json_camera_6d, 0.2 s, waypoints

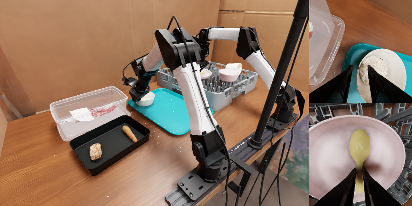R 279 -199 1066, -8 79 61, -50 -56 66, 13. L -99 -24 889, -30 51 81, 58 -57 58, 35. Camera 475, -1 -87 -50
{"right": {"position": [0.279, -0.199, 1.066], "rotation": [-0.860, 0.252, -0.443, -0.503, -0.560, 0.658], "gripper": 0.013}, "left": {"position": [-0.099, -0.024, 0.889], "rotation": [-0.757, -0.641, 0.125, 0.580, -0.573, 0.579], "gripper": 0.035}}

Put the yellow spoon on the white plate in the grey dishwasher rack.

{"right": {"position": [0.279, -0.199, 1.066], "rotation": [-0.860, 0.249, -0.445, -0.502, -0.566, 0.654], "gripper": 0.000}, "left": {"position": [-0.098, -0.011, 0.894], "rotation": [-0.762, -0.631, 0.148, 0.579, -0.562, 0.591], "gripper": 0.034}}
